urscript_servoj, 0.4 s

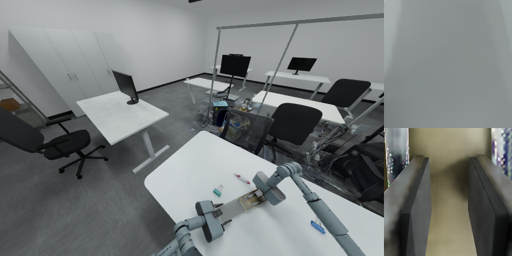R joints 141 -55 -111 -89 41 104 -95, 483 -427 20, 1 0 -100, 93 36 0, 18. L joints -100 -103 150 -89 2 38 19, 395 -188 25, 29 -78 -55, -94 -35 0, 75. Base. Camera 212 2 797, 79 0 -62, 0 -100 0
servoj([2.4671, -0.9629, -1.9304, -1.5463, 0.7158, 1.8195, -1.6552]) # right
rq_move(203) # right
servoj([-1.7396, -1.7918, 2.6111, -1.5519, 0.0302, 0.6574, 0.3400]) # left
rq_move(38) # left
set_base([0.000, 0.000, 0.0000])

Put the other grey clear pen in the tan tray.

servoj([2.4700, -0.9630, -1.9305, -1.5461, 0.7155, 1.8294, -1.6550]) # right
rq_move(225) # right
servoj([-1.7396, -1.7918, 2.6115, -1.5519, 0.0292, 0.6578, 0.3390]) # left
rq_move(158) # left
set_base([0.000, 0.000, 0.0005])
